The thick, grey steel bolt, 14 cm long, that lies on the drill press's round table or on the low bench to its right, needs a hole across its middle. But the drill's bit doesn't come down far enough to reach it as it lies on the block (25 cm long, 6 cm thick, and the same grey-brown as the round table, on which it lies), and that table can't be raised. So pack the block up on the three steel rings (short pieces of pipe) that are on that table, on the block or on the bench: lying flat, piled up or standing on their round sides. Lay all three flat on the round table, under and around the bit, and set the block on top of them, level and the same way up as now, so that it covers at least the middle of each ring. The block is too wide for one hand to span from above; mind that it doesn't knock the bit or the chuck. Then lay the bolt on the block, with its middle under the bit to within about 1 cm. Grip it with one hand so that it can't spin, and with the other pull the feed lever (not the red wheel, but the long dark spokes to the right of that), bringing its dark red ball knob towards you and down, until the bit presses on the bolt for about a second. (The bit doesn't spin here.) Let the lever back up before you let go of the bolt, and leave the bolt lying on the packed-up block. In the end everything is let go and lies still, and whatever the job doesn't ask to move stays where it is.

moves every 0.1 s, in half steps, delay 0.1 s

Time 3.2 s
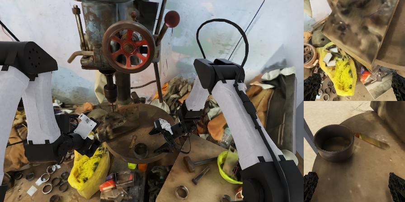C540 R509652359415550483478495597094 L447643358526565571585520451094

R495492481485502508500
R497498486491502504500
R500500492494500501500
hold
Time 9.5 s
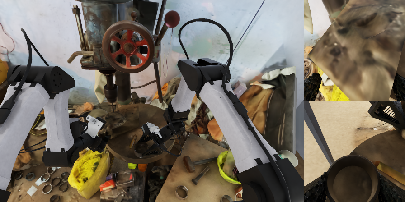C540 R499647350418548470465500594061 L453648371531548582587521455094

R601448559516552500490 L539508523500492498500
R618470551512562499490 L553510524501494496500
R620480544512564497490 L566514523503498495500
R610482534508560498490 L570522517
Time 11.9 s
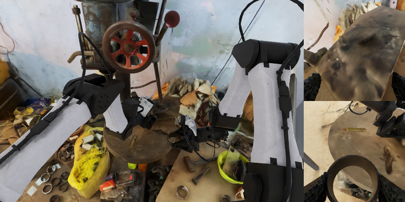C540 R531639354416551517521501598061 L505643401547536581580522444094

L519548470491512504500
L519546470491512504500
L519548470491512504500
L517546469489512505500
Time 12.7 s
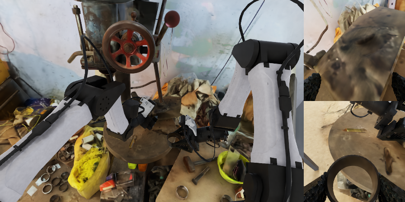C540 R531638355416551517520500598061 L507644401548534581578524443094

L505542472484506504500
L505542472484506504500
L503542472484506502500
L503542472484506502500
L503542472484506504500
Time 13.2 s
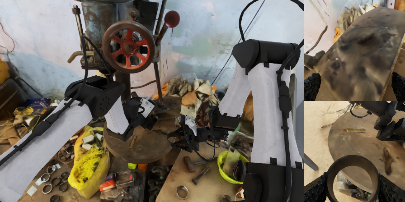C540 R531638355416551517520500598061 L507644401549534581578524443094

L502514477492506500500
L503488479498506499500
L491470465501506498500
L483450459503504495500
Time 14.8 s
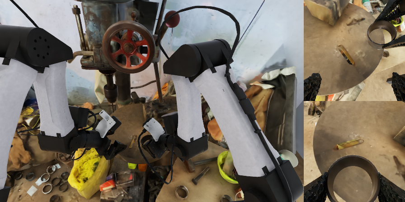C540 R501641352454569557569487572061 L471632347567558546562490422094

R377464611556604542490 L349466489502506477500
R384474630557576556490 L349460499506506476500
R457522634544558545490 L345452506513504476500
R523558634530550530490 L344450504515504478500
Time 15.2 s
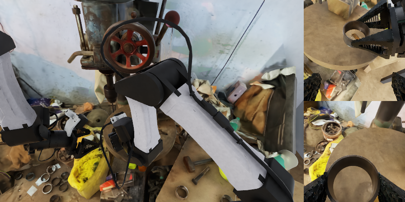C540 R472639368461545581588491547061 L447629349574548547560482422094

R541564615521540519490 L344454494520500483500
R529556598518530514490 L347464483523498484500
R517538574517524512490 L363476471524494490500
R513532561517522512490 L375478470528490495500
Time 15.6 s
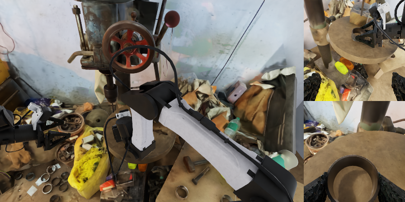C540 R474650387469537587593495535061 L420626353576535555561490422094

R514516538515520511490 L412484471521490501500
R516502523515518511490 L435490479514492505500
R523496511513516509490 L461492485505494505500
R526498506513518509490 L470492489501496506500
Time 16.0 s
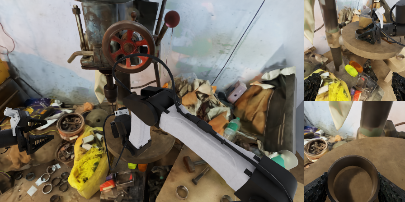C540 R471651391469535588594496535061 L411625352574529560563498423094

R526498506513516509490 L472492486499494504500
R526496506513516509490 L472492486497494503500
R526496506513516509490 L472492488497494503500
R526496506513516509490 L472492488497494503500
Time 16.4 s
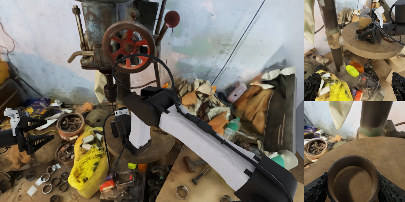C540 R471651391469534589594497535061 L411625352574529560563499422094

R528496503512516507490 L475492490497494503500
R527496501512516505490 L480494495497496505500
R523496500509512502490 L489494499
R515498500504508501490 L494494501
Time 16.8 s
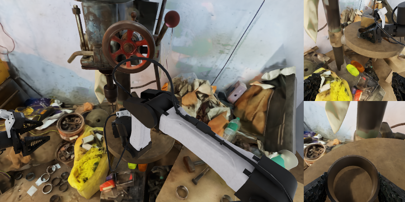C540 R473651392472529592596498530061 L408625350573529562566497425094

R508498500 L497494503
L497492503
L497492503
L499494502
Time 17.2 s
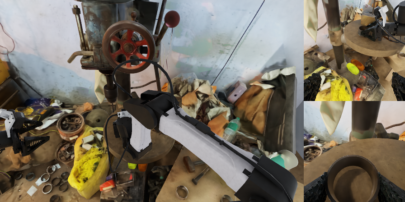C540 R474651392474528592596498527061 L408624350572531562565499424094

hold
hold
L504502499
hold
hold
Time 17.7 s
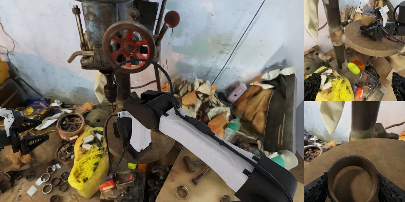C540 R474651392474528592596498527061 L408624350572531562565498424094

hold
hold
hold
R496500501500500500532
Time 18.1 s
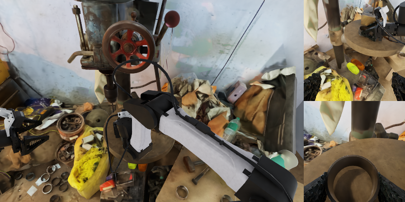C540 R475651392474528593596498527061 L408624350572531562565498424094

R496500501500500500532
R498500500500500500523
hold
hold
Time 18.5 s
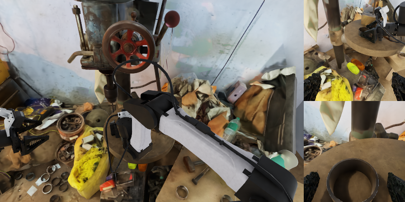C540 R475651392474528593596498527091 L408624350572531562565498424094

hold
R493482504503500503500
R490464509508502508500
R493454504509502510500
R498446499509504510500
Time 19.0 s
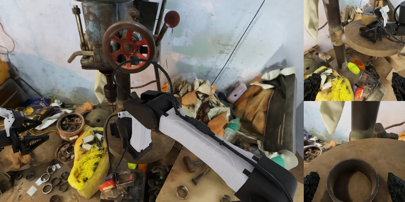C540 R475650392474528593596498527091 L408624350572531562565498424094

R505430478509504510500
R504404468511506512500
R507402447503506505500
R509414430494506500500
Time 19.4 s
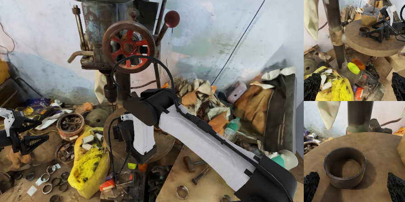C540 R480648384476532592596497526091 L408624350572531562565498424094

R527438402481506490500
R543462384469508485500
R553480367460506479500
R553488359455502478500
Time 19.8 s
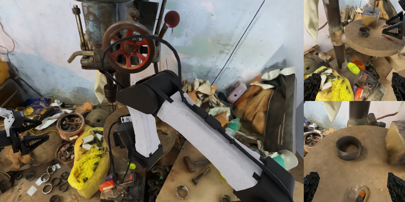C540 R486641364479547586596493528091 L408624350572531562565498424094

R562492369458498482500
R571500381463494485500
R585514413468490487500
R590522432471484493500
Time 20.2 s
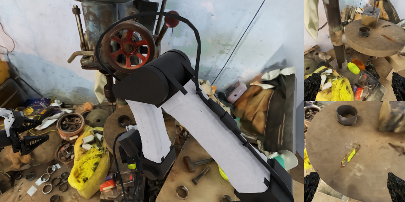C540 R498641344482565574594488532091 L408624350572531562565498424094

R596530464479480497500
R602534489485478500500
R616564487480476493500
R627582470472472486500
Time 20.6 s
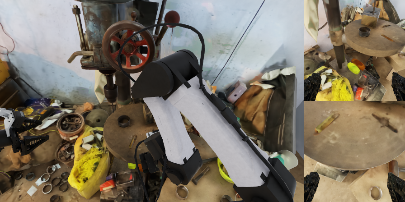C540 R519648340484575564593489535091 L408624350572531562565498424094

R621580465470468489500
R617574464471466493500
R609570464475466498500
R601570466476464502500
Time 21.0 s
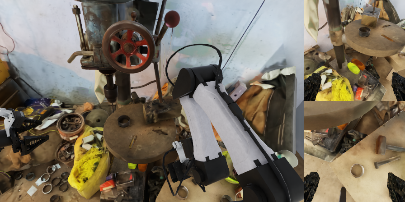C540 R546661337490586551592489537091 L408624350572531562565498424094

R594574462478464503500
R590580448477466506500
R580588434478468512500
R572592424480470517500
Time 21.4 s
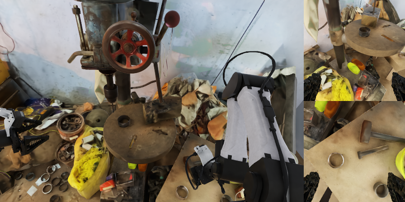C540 R569672337491588547592489539091 L408624350572531562565498424094

R560596419483472523500
R547594416486474528500
R537594417489476532500
R531590418493478537500
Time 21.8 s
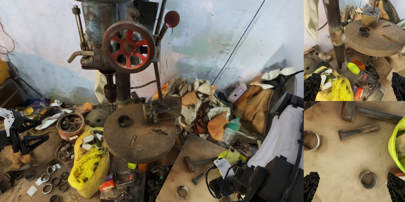C540 R591687330490589544591491539091 L408624350572531562565498424094

R528590421495480538500
R525586426496482540500
R516590432497486538500
R511594444499488535500
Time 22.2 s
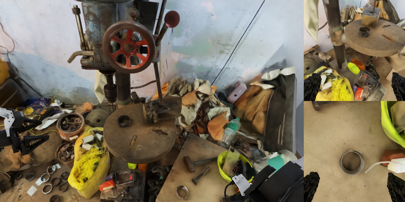C540 R611703321488589543591493540091 L408624350572531562565498424094

R490590461500492531500
R474586478501494527500
R450560488502494526500
R440542492504496524500
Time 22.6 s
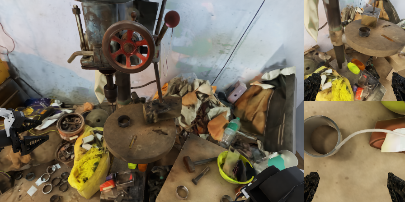C540 R622718318489589544591492540091 L408624350572531562565498424094

R438518493504496524500
R443506496503496522500
R448498499503496522500
R450498498503496522500
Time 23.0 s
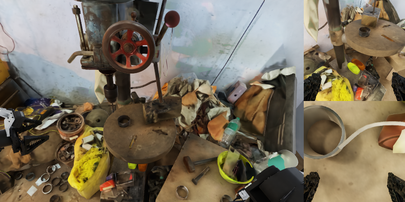C540 R620721317487589543591493541091 L408624350572531562565498424094

R450498498503498522500
R451498500503498522500
R452498498503498520500
R460500496502498516500
R470500495501498512500
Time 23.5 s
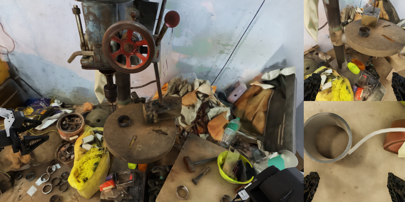C540 R616720317482588545591497542091 L408624350572531562565499424094

R481500497500500508500
R493500498
hold
R504500501
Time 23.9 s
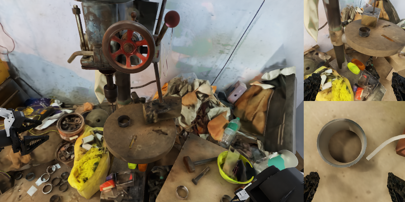C540 R613720317478587545591501542091 L408624350572531562565499424094

R504500501
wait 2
R502490500496490499500
R500478500491480498500
R491470504489464499500
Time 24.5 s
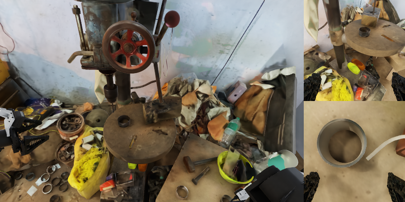C540 R612720317477587544590502544091 L408624350572531562565499424094

R491462513488452495500
R489464530490448492500
R485474537492448492500
R491490539494462491500
